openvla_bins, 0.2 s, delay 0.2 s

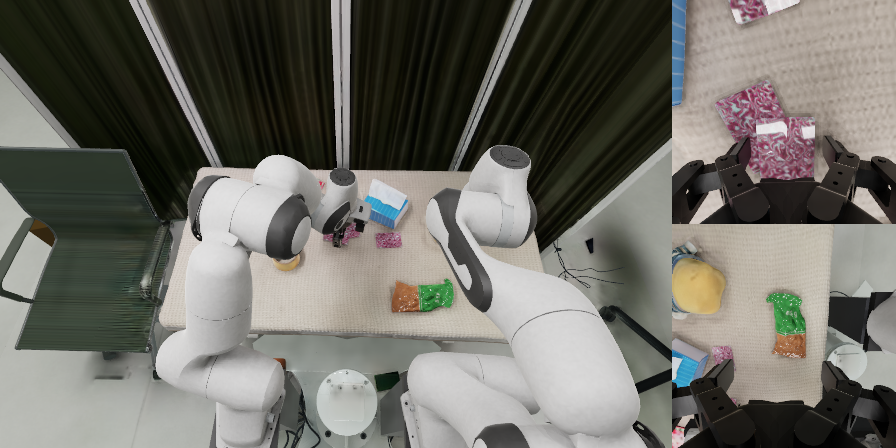R 294 51 949, -3 52 86, -8 85 -52, 85. L 16 37 1292, 0 49 87, -23 85 -48, 71. Camera 1151, 1 -50 -86

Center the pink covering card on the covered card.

128 128 128 128 128 128 255 128 128 129 128 128 128 201
